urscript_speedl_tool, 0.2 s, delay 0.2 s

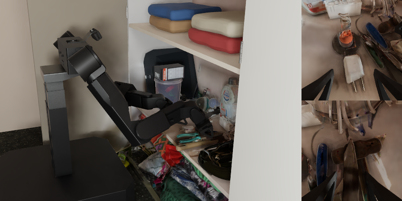R 288 751 1594, 55 82 18, 15 12 -98, 47. L 176 741 1727, 77 64 1, 2 -1 -100, 70. Camera 802, 0 34 94, 100 0 0

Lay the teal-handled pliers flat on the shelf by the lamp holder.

speedl(in_tool([0.000, 0.000, 0.000, 0.00, 0.00, 0.00]), a=5) # right
rq_move(132) # right
speedl(in_tool([0.000, 0.000, 0.000, 0.00, 0.00, 0.00]), a=5) # left
rq_move(76) # left
